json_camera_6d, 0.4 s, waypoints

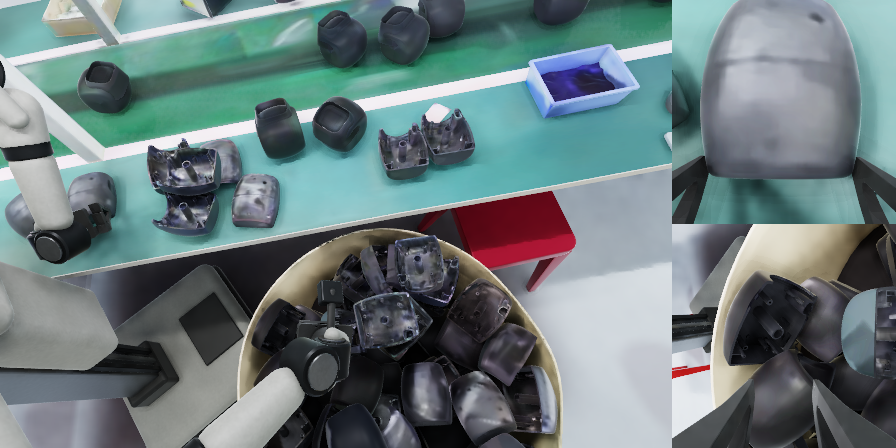R -53 217 724, -38 8 92, 92 14 37, 36. L -582 -14 856, -13 -30 95, 95 -30 3, 90. Camera 752, -10 -39 -92
{"right": {"position": [-0.053, 0.217, 0.724], "rotation": [0.097, -0.988, 0.124, 0.920, 0.137, 0.368], "gripper": 0.036}, "left": {"position": [-0.582, -0.014, 0.856], "rotation": [-0.274, -0.906, -0.323, 0.954, -0.299, 0.032], "gripper": 0.090}}

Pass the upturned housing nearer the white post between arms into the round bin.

{"right": {"position": [-0.078, 0.202, 0.724], "rotation": [0.041, -0.999, 0.023, 0.885, 0.047, 0.462], "gripper": 0.036}, "left": {"position": [-0.581, -0.013, 0.857], "rotation": [-0.276, -0.906, -0.322, 0.953, -0.301, 0.031], "gripper": 0.050}}
